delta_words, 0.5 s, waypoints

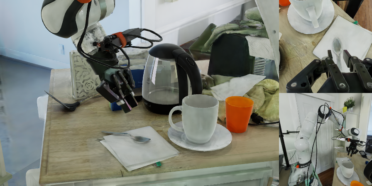R -26 403 898, 52 83 -23, -48 6 -87, 30. Camera 498, 0 38 93, 100 0 0

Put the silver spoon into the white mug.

R left 30 down 28 away 4 tipnear 5 ccw 2 tipright 3 open 1
